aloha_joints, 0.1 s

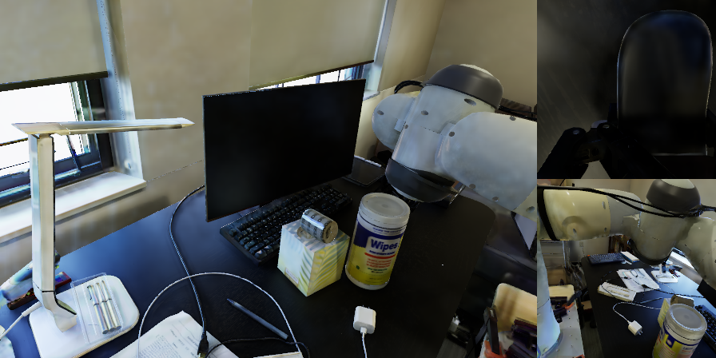R joints 2 81 -69 -94 94 100 29, 451 -467 24, 19 19 -96, 85 -52 7, 71. Camera 235 516 616, 50 -72 -48, -80 -60 7
[0.028, 1.410, -1.206, -1.648, 1.634, 1.741, 0.511, 0.80]

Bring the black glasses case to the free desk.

[0.013, 1.414, -1.183, -1.640, 1.665, 1.785, 0.494, 0.34]
